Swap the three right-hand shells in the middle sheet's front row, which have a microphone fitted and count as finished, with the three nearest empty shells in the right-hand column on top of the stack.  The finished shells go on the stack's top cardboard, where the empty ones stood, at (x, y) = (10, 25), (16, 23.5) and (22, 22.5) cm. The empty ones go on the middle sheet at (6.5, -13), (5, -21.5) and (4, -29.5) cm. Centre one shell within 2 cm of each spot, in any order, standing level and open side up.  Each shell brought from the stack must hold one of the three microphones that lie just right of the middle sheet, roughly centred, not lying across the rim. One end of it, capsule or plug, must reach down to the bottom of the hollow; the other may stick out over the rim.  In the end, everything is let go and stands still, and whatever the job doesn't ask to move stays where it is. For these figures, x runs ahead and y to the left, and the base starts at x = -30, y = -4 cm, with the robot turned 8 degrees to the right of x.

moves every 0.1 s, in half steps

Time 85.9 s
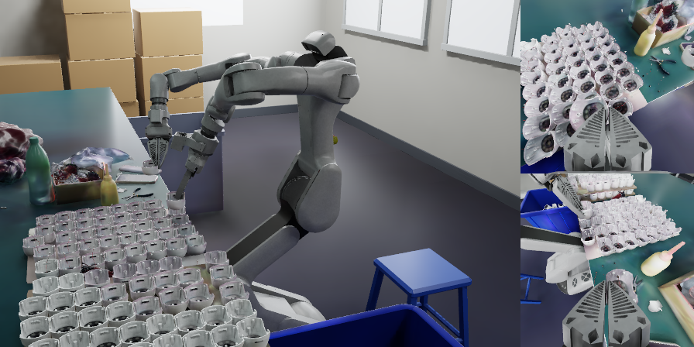C520 R402681769502584446400500495003e485603823 L429682702457590503507501600007e489560631 E500539

L469518638500504500494
L470518636502506501494
L474518631500506500494e487514629
L480516612e497504618
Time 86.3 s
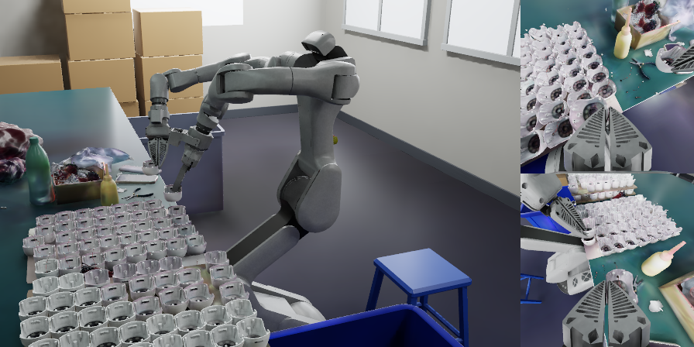C520 R402681769502584446400500495003e485603823 L423686727457590504509500600007e484565654 E500539

L478510594500506500494
Re501510496 L485506565
Re501512496 L494506545
R507510498 L499502527e505496527
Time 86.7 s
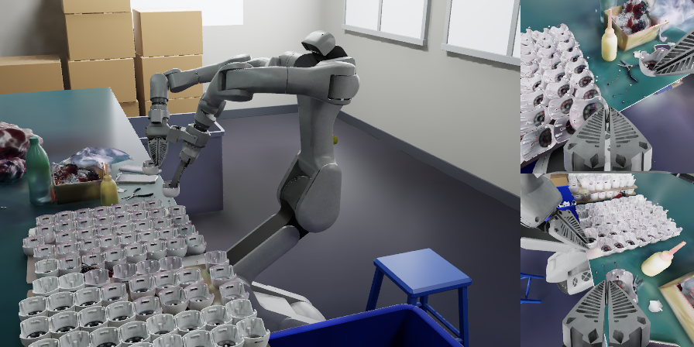C520 R403681769503584446400500495003e485604823 L421687738457590504511501599007e485566667 E500539

L500502513e503492514
R496496499 L495498502
R496498499 L496498501
L496498501
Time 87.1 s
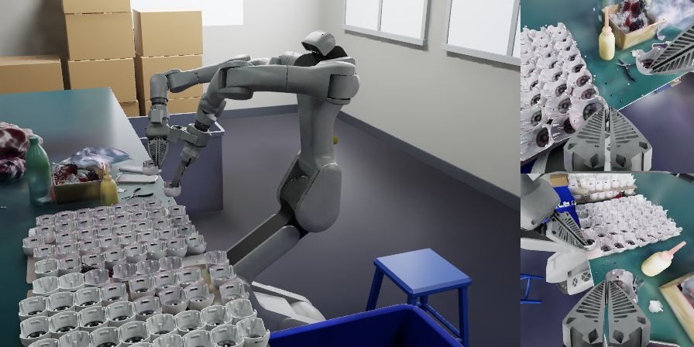C520 R402681769502584446400500495003e485604823 L421687739458590505512501599007e486565668 E500539

L496498501
hold
hold
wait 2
L499512502500498500494
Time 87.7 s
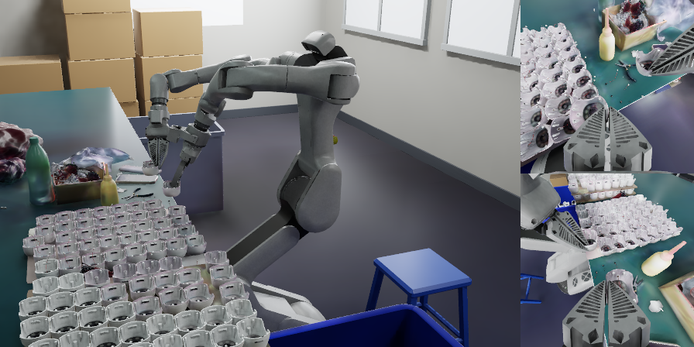C520 R402681769503584446400500495003e485604823 L420687739457590505511500599007e486566669 E500539

L501522504500496500494
L502538505
L502550505500498500494
L501548504
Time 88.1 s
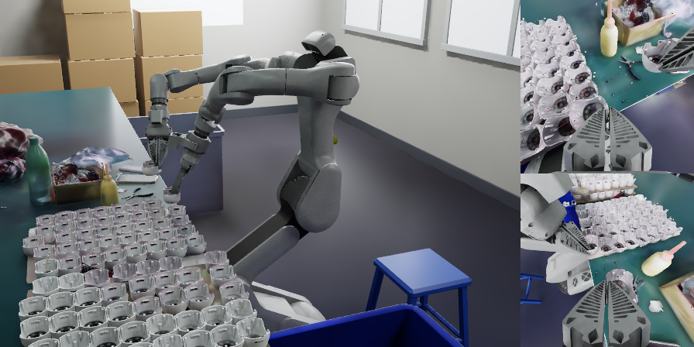C520 R402681769502584446400500495003e485604823 L420694739457590503509501600007e486570671 E500539

L502544505
L503538503
L503534503
L501524504
